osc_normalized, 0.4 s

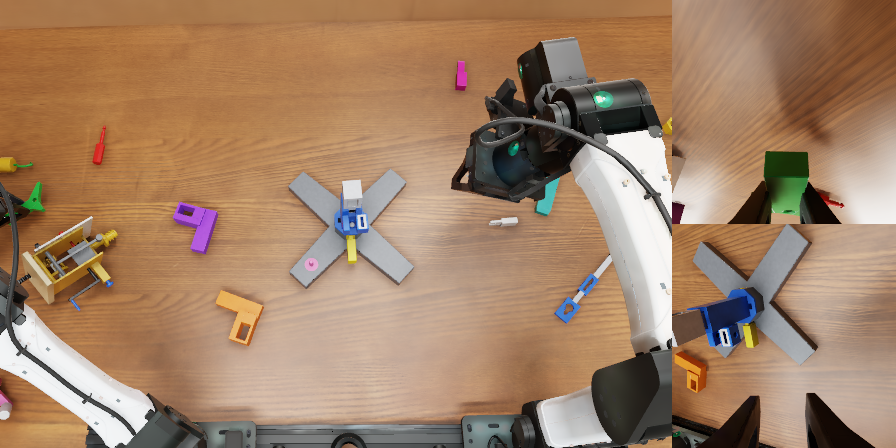R 319 -144 227, 12 40 -91, -8 -91 -41, 24. L 366 537 54, 31 -38 -87, 79 61 1, 15. Camera 21 36 913, 34 -1 -94, -2 -100 0

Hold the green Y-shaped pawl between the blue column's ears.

[0.094, -0.034, 0.027, -0.018, -0.046, -0.021, 0.50, -0.008, -0.136, 0.258, 0.115, -0.074, -0.092, 1.00]
